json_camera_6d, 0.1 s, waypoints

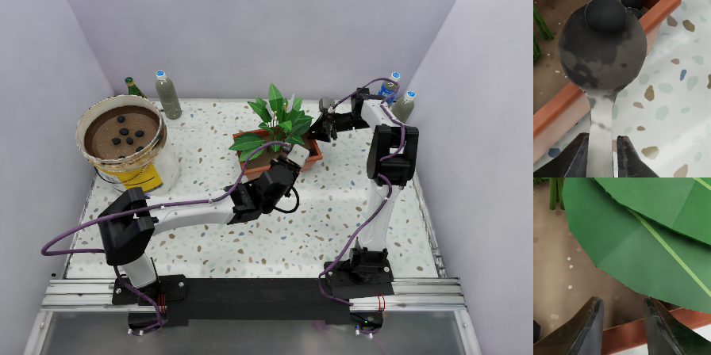R 144 -150 1056, -95 10 30, 2 -92 38, 20. L 62 -17 902, 42 -54 73, 86 49 -13, 12. Camera 951, 2 -51 -86
{"right": {"position": [0.144, -0.150, 1.056], "rotation": [-0.317, -0.369, -0.874, 0.023, -0.924, 0.382], "gripper": 0.020}, "left": {"position": [0.062, -0.017, 0.902], "rotation": [0.286, -0.683, -0.672, 0.860, 0.493, -0.135], "gripper": 0.012}}

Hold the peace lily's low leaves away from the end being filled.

{"right": {"position": [0.144, -0.150, 1.056], "rotation": [-0.316, -0.362, -0.877, 0.023, -0.927, 0.374], "gripper": 0.020}, "left": {"position": [0.059, -0.048, 0.929], "rotation": [0.338, -0.706, -0.622, 0.899, 0.439, -0.009], "gripper": 0.001}}
